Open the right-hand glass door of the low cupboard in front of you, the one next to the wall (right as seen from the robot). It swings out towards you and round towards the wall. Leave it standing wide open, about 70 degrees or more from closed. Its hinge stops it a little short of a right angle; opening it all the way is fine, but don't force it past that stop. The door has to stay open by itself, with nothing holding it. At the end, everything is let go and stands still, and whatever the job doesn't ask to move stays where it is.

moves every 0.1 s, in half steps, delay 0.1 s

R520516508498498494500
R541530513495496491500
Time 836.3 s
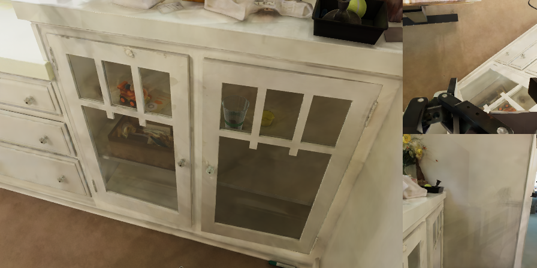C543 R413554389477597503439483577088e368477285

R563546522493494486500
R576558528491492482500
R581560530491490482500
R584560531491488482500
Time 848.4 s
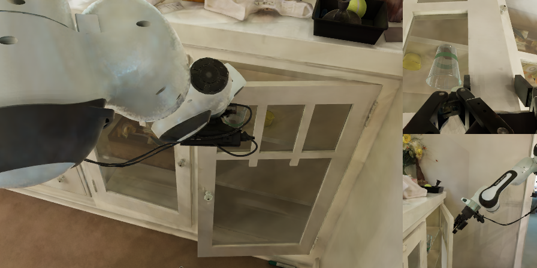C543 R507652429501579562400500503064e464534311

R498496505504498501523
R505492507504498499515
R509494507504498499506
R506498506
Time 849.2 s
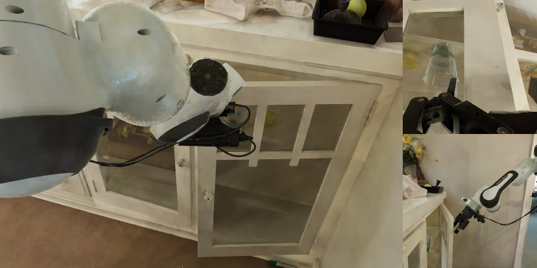C543 R506651429500578563400499502088e464535309

R508502504
R505500502
R500494487497508499500
R495488474496516499500
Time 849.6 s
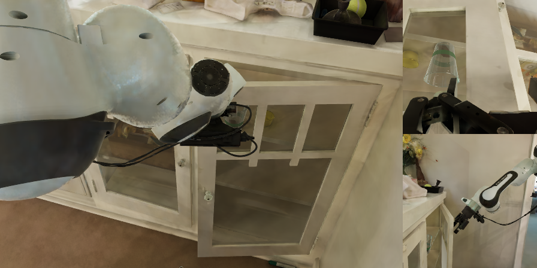C543 R507651429500577563400499502088e464535310

R486476467494528500500
R474466458491538499500
R466456465487546498500
R461444474483550500500
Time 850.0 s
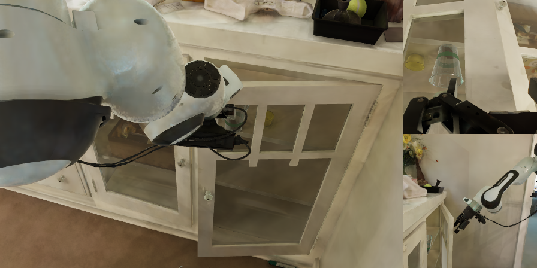C543 R505650427507578563401498514088e461529314

R468436488481552500500
R476426498480554499500
R490426502482556498500
R497428503484558497500
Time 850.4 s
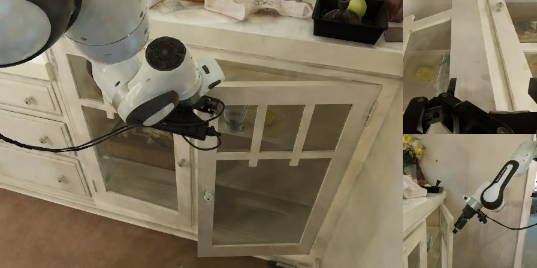C543 R499647430516583554405497533088e452518329

R505436502489558498500
R511446500491558499500
R517460494492556501500
R523468494493554505500
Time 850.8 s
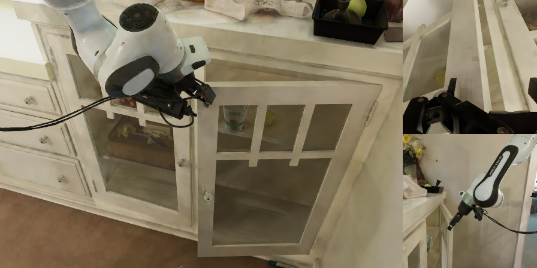C543 R498641433528586542416500555088e435508347

R534472494495548504500
R540472494497542503500
R550476492499538503500
R556480490499538503500
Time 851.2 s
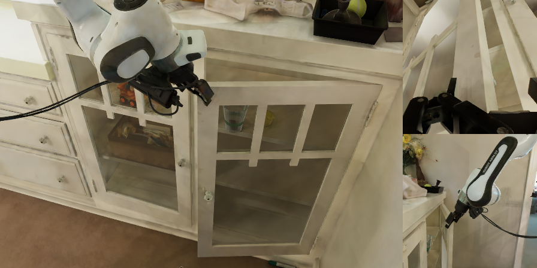C543 R501639434533589532429502570088e422507357

R562486488501538502500
R560490489501536502500
R547492494503528501500
R537492491503522501500
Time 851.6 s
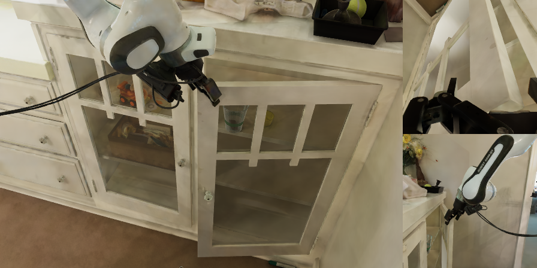C543 R507638432535590525439502579088e418509361

R529490487504518501500
R525488482504518501500
R523486481504516501500
R523486481504516501500
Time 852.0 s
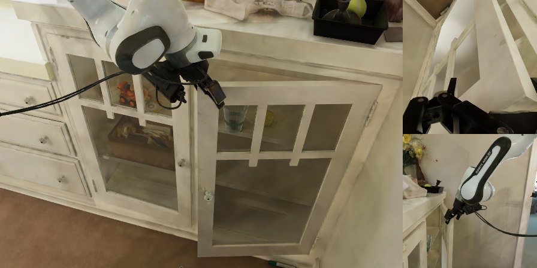C543 R510639430536591522443503582088e418510362

R520486480503516501500
R520486480503516501500
R521484482504514499500
R521484482504512499500
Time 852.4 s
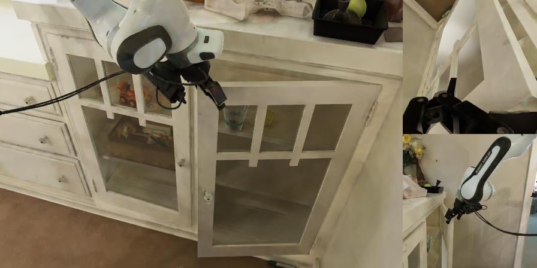C543 R511639429536591521445502583088e418510362

R522484484504512499500
R522484484504512499500
R522484484504512499500
R522484484504512499500
R521484486503510497500
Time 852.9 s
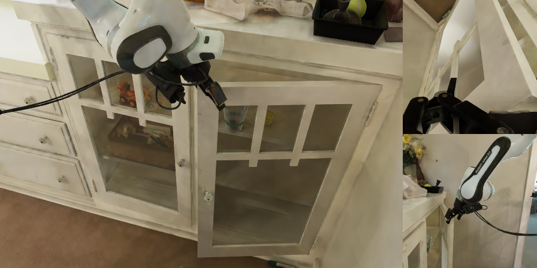C543 R511639428535591521446502584088e418510362

R519486487503508497500
R516486490503506497500
R509490495
R504492499
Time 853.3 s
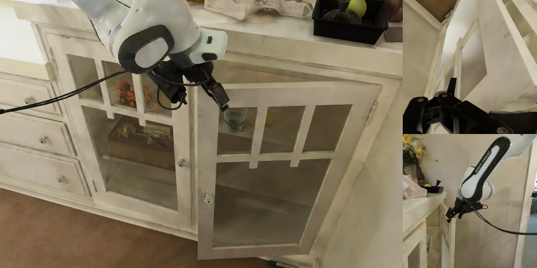C543 R513638426537591520449502586088e418510362

R498494505
R494496506
R491498505
R491498505
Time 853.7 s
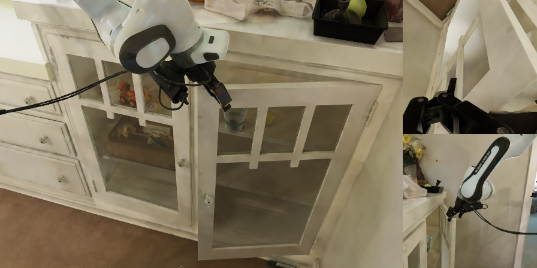C543 R514637426538590520450502586088e418510362

R491500503
R491500503
R492500501
R493500498
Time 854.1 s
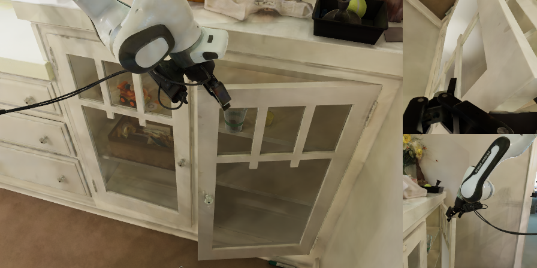C543 R514637427538590521449502586088e418510362

R497500497
R497500497
hold
hold
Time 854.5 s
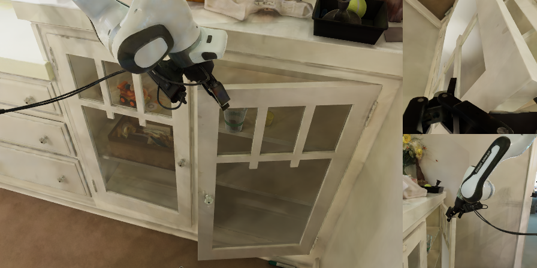C543 R513637427538590521449501586088e417510362

hold
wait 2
R505500485498502501500
R509500473499504503500
R510500464499506503500
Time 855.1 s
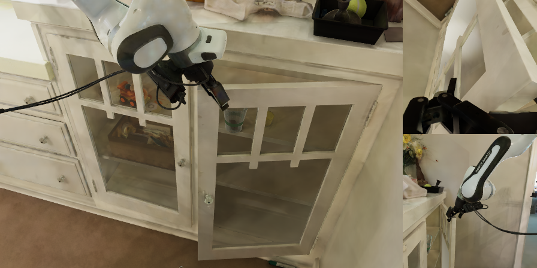C543 R513637426537590521450501586088e417509362

R514498461499508503500
R521498446497512503500
R529498434496514506500
R537496419495512504500
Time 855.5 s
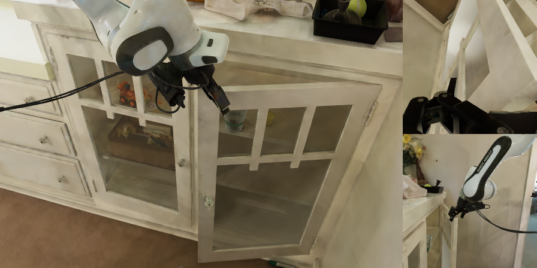C543 R514637422537591519453501588088e418508360

R541496407495508504500
R545494396497504503476
R547494394497498503476
R546492403498496501478
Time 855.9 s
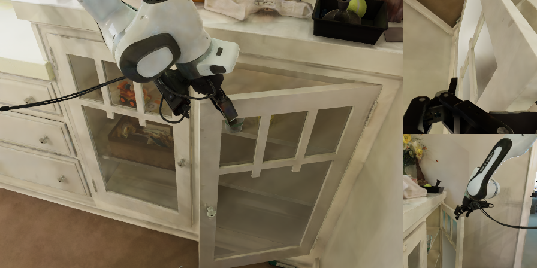C543 R519637411537592516458501591081e421506357

R549492406498494501488
R550492410498492501500
R547494419498492501500
R552494420500488500500
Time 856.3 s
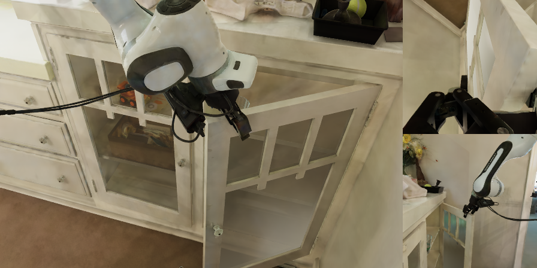C543 R525636397536592516457501590064e427503349

R558494419499486498500
R561496421499486498500
R566496417497486499500
R570496417497484499500
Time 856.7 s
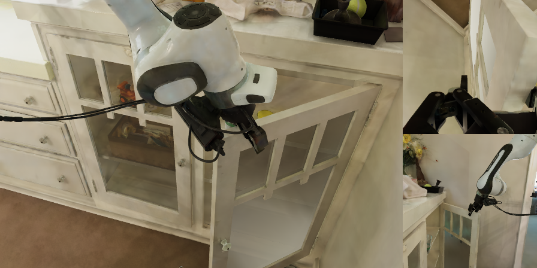C543 R532635386535592518453500588064e434502340

R569498422499484498500
R573498425500482500500
R577500425500482500500
R577500430499482503500
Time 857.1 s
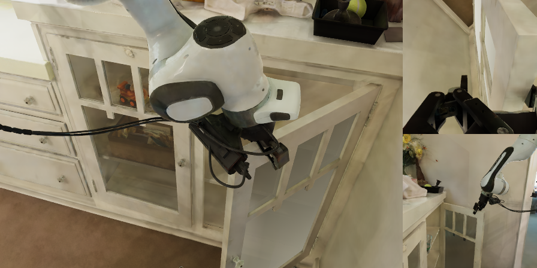C543 R540634374535592520448501585064e439501332

R581504430499482503500
R586510431499482503500
R587514434499482503500
R591516435499482503500
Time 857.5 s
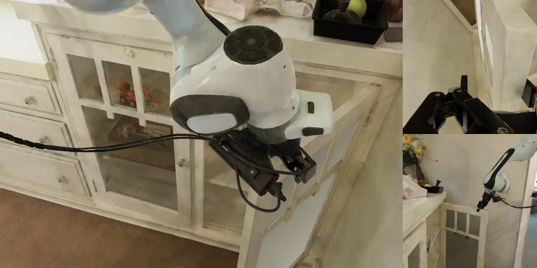C543 R549632362533592522441501581064e444502323

R598518435499482503500
R597518439500482500500
R603518444500482500500
R607520444500482500500
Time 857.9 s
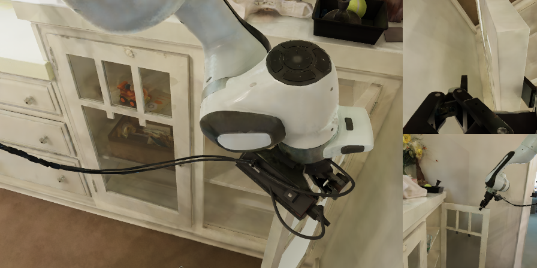C543 R558632354531592524437501577064e448505317

R605520449501482502500
R608520452501482502500
R611522453501482502500
R584494467500490500509
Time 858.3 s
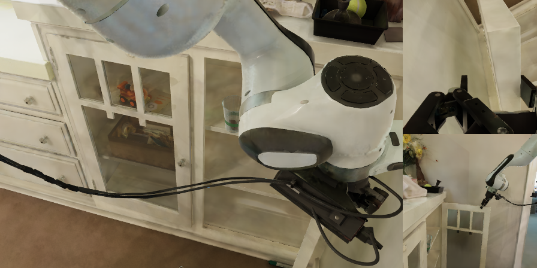C543 R569631346529592526431500573064e453511313

R558466479500496500509
R516428492498500501523
R482402496497502503515
R447390489498504505513
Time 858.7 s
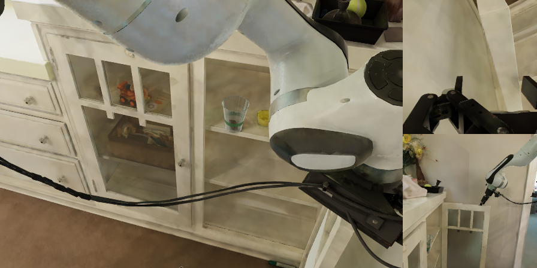C543 R578622344531591528431502572084e453511311

R417386481496504508500
R421426475495502508500
R435466474495502510500
R456500473495502510500
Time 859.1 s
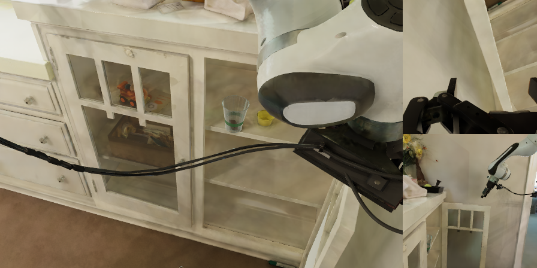C543 R572607345532590528431502572088e446501311

R474518475497504510500
R484522478496504508500
R491518480498502507500
R495512485
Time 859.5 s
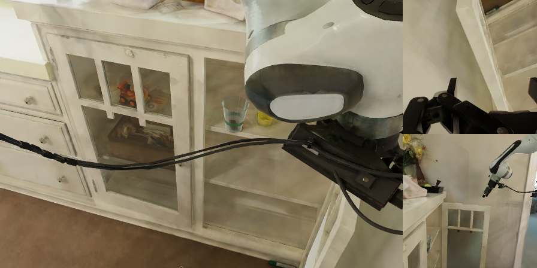C543 R568607343531591527432501573088e443498310

R499506492
hold
R504500501
R505500502
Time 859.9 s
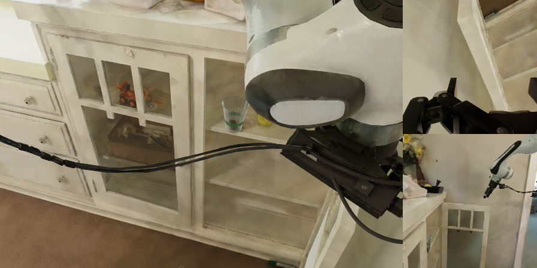C543 R567608341529592526432500573088e443498310

R505498502
R505498502
R505498502
R505500502
R504500501
R504502501
R503502501
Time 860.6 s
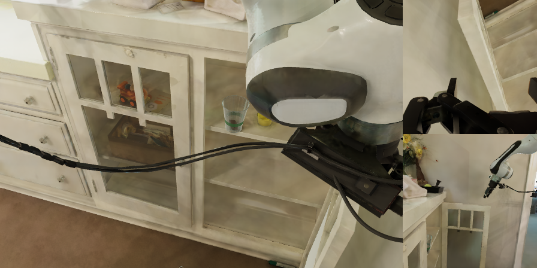C543 R567608341529592526432500573088e443498310

R503504501
R503504501
R503504501
hold
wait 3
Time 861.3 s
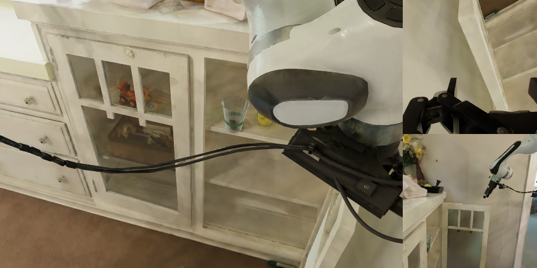C543 R568608341529592526432500573088e444498310

hold
hold
hold
hold
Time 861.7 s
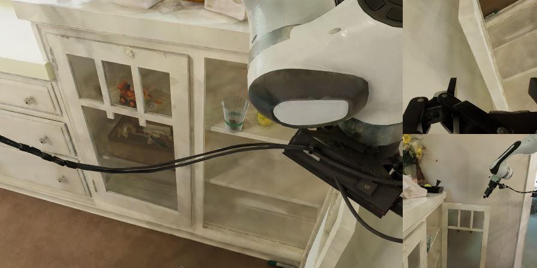C543 R568608341529592526432500573088e444498310

hold
hold
hold
hold
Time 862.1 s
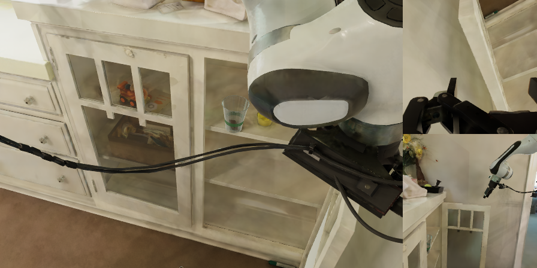C543 R568608341529592526432500573088e444498310

done
